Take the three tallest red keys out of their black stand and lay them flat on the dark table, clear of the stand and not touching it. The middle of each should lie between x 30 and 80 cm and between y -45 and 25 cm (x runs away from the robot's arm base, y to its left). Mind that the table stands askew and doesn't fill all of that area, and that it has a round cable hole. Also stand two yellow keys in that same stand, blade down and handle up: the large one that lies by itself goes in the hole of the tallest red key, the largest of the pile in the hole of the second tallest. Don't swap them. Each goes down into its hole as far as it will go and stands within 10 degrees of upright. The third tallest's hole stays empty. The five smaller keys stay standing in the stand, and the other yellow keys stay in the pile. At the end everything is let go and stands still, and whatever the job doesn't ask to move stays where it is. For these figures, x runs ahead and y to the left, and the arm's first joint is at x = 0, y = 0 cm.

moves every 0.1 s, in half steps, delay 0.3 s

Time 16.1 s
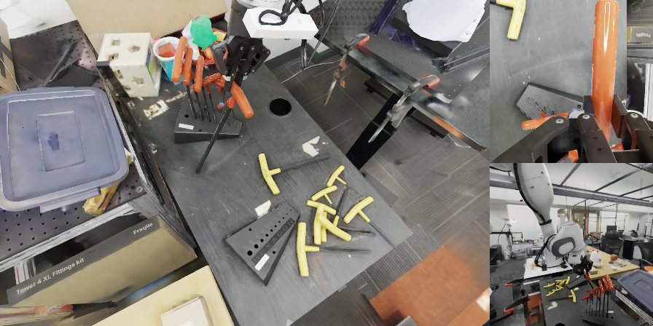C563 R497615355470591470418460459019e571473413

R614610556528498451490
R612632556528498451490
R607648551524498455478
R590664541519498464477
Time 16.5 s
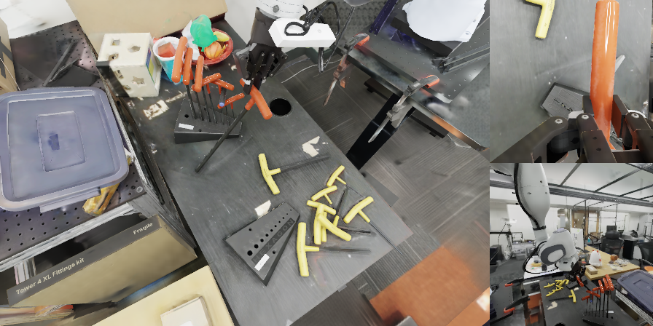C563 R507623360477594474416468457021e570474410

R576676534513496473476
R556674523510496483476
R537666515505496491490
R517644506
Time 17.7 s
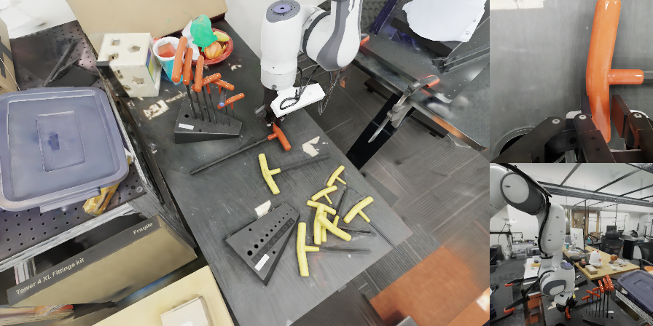C563 R525673368504599487411497455024e550507402

R509506509
R511504507
R510502503
R506498501
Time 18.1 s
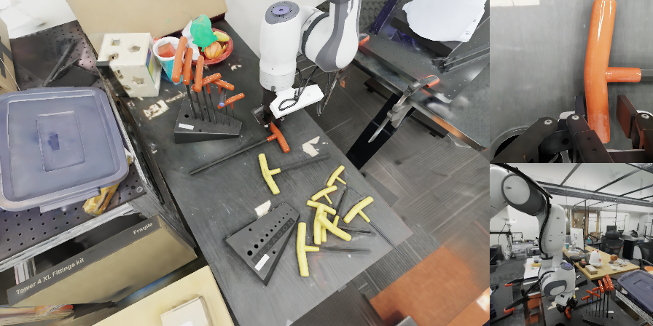C563 R524674369503599487411497454034e550508401

R506496501
R504496500
R504496500
R502496502
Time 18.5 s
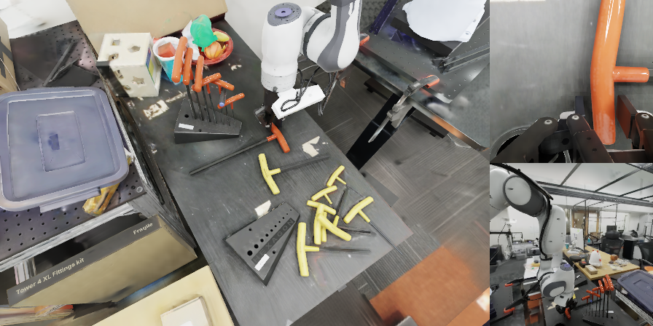C563 R525674369503599488412497453034e550508400

R502496502
R500496502
R500496502
R500496502
R500496502
R500496502
R500468502
R500440500
R496388498502504498500
R495344493503508494500
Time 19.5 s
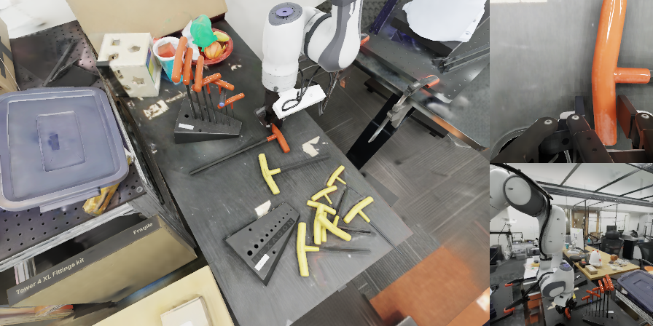C563 R525674369503599488412497453034e550507401

R491312489503512490500
R489296489503516488500
R489292493506518487500
R491296493506520485500
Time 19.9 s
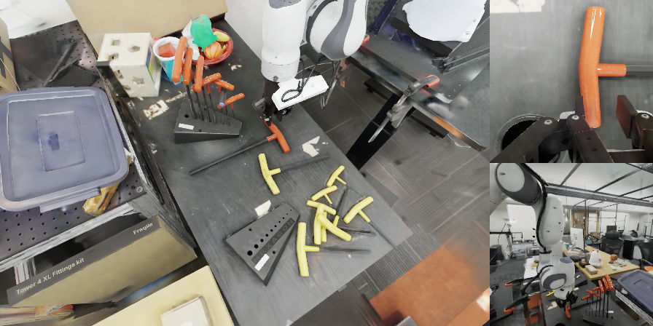C563 R523658366503599487410497456034e556494404

R481304494506522485500
R466312496504522484500
R433332506504524482500
R402350512502524482500
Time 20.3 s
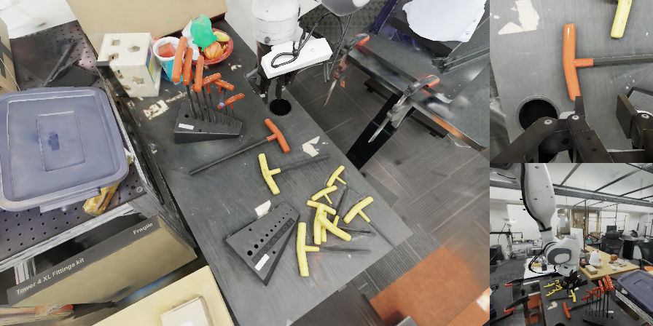C563 R519629364507599489406503466034e570475412

R373384517500524482500
R357412517496524481500
R353448516494524479500
R351476516493524479500
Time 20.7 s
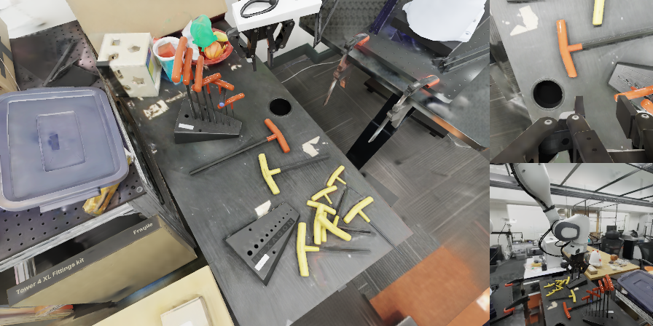C563 R510608368511599494403509478034e580465413

R353500512490522481500
R356514511492520481500
R360522509494518483500
R364522510496516483500
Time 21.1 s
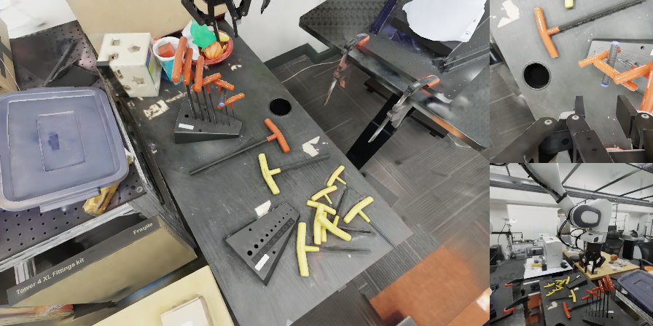C563 R488595375516598494402516491034e574470416

R385522504496512487500
R403520500495510489500
R434518494495506491500
R459514491495504493500
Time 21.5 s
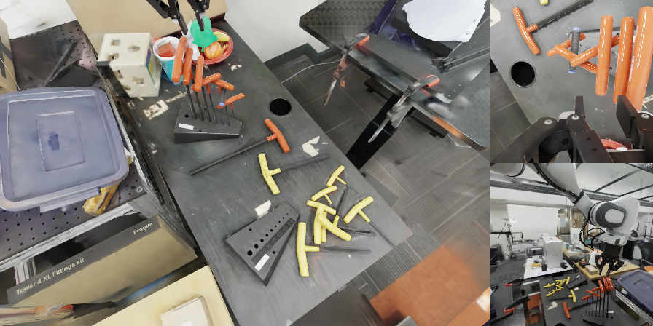C563 R473596379521597492402521499034e564481417

R475510489495500495500
R483506490
R487504490
R489504491
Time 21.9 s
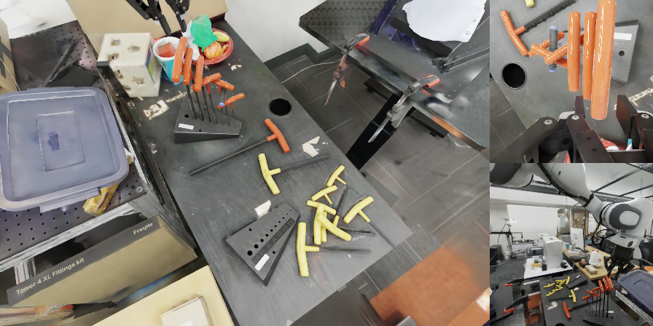C563 R465598380523597491403523503034e558489416

R489504491
R491504495
R492502497
R496498498
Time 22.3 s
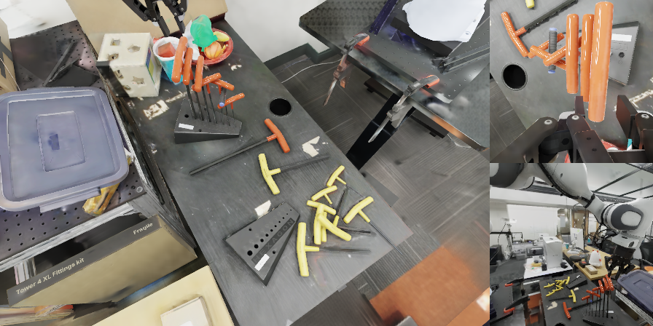C563 R464598379524597490403525503034e557491416

R498496498
R502496498
R504496497
R504498497
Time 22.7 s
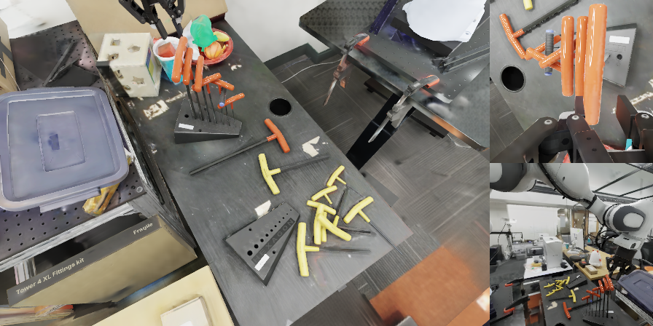C563 R463599379525596490403525502034e556493416

R504498497
R504498499
R504498500
R504498500
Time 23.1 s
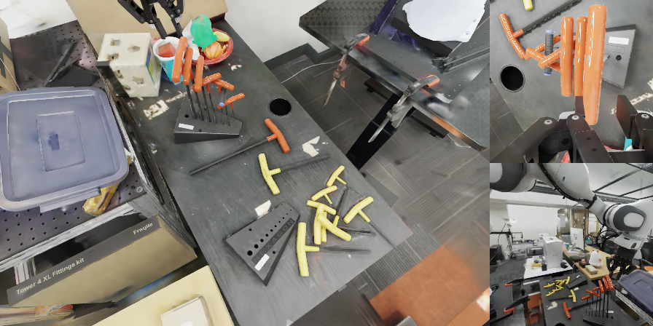C563 R463599379525596489403525502034e556493416

R504498502
R508516499
R512530499
R514540498
R508544497
R502538498
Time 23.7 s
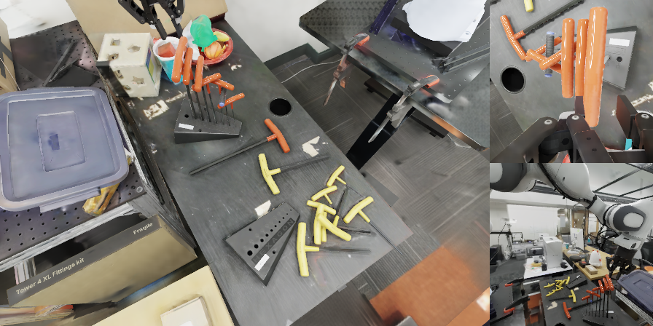C563 R464600378526596489403526501034e556493416

R498534500
R496530501
R496530501
R496530501
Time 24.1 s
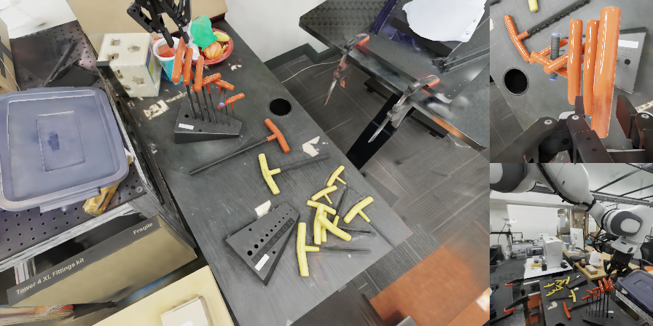C563 R466604378527596489404527501034e555494416

R496530500
R496528501
R494522501
R492518503
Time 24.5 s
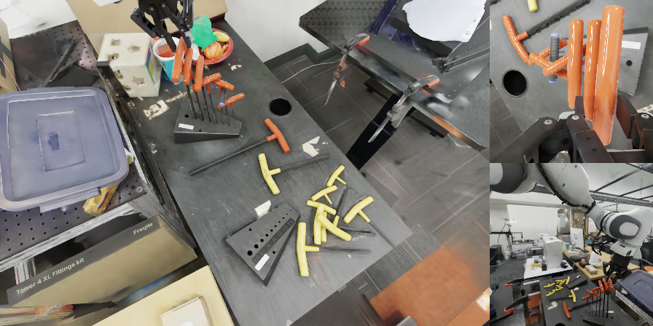C563 R467607377527596488404527501034e555494416

R492514503
R490512503
R490512503
R490512503
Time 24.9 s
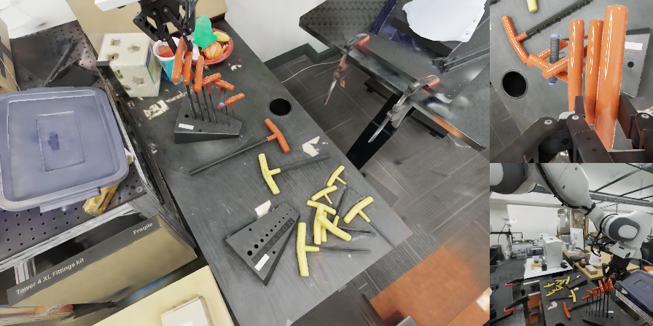C563 R467608377527596488404527501034e555495416

R494512503
R496508503
R498504502
hold
hold
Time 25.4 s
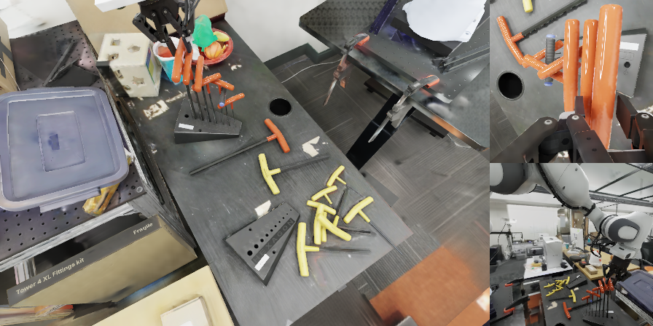C563 R466609377525596488403526501034e555495416

hold
hold
hold
hold
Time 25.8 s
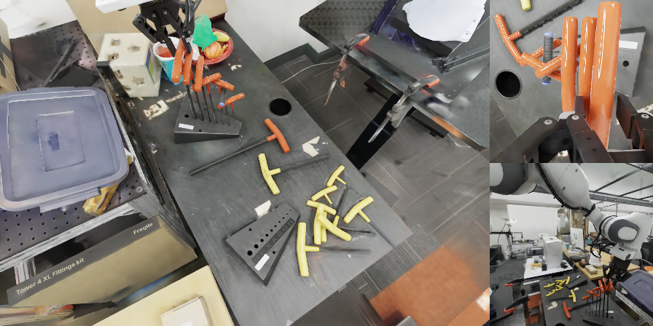C563 R466610378525596489403525501034e555495416

hold
hold
hold
R500498502500500500466
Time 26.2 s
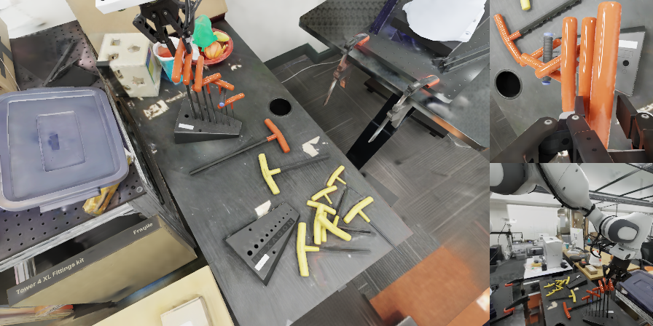C563 R466610377525596489403525502034e555495416

R500498502500500500466
R500498502500500500469
R500498500500500500478
R500496500500500502480
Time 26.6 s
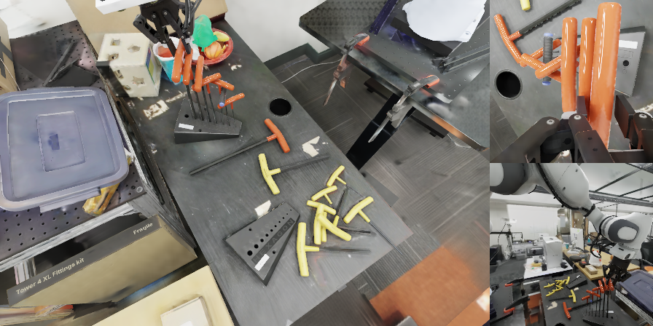C563 R466610377525596489403525502022e555495416

R500494500500500504480
R502490500499500506480
R504484500499500506490
R506476501499500506490
R508470501499500506490
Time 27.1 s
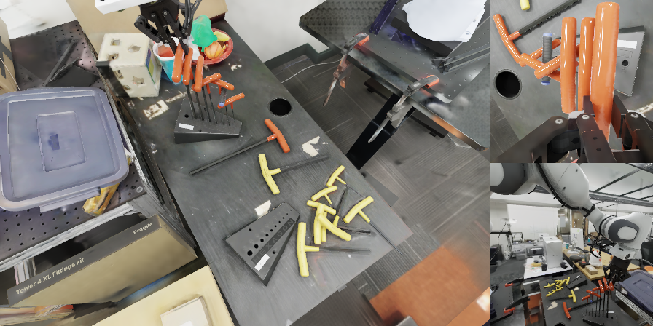C563 R466610377524596489403524502020e555495416

R510460501499500506490
R510454501
R510446501
R508444501
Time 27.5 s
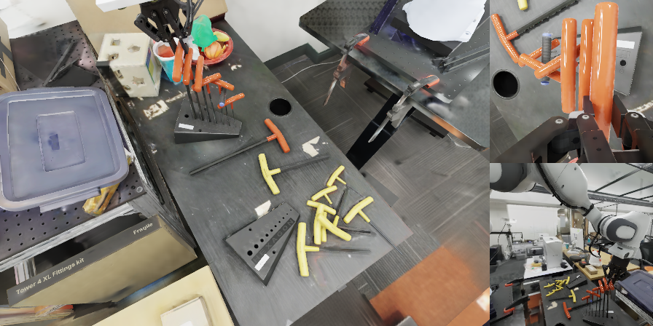C563 R466609377522597489403523501020e556493416

R506442503
R504440502498502498490
R506452503
R508464501
